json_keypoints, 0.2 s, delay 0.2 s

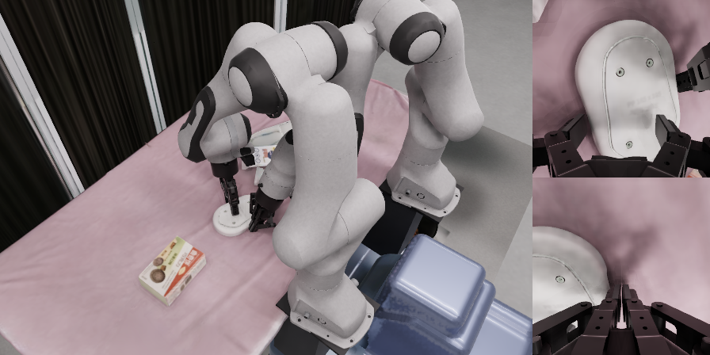R 250 201 25, 17 33 -93, -90 44 -1, 3. L 345 190 26, -36 22 -91, -78 47 42, 68. Camera -231 731 1086, 41 -50 -76, -76 -65 1
{"right": {"points": [229.3, 160.8, 136.5, 260.2, 195.8, 25.3, 239.3, 206.1, 25.2]}, "left": {"points": [388.6, 164.0, 135.2, 311.4, 210.8, 44.9, 379.4, 169.7, 7.9]}}

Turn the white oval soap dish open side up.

{"right": {"points": [230.8, 161.4, 136.5, 262.1, 196.3, 25.4, 241.1, 206.6, 25.2]}, "left": {"points": [395.6, 159.1, 138.9, 307.0, 209.9, 62.1, 370.9, 173.5, 14.4]}}
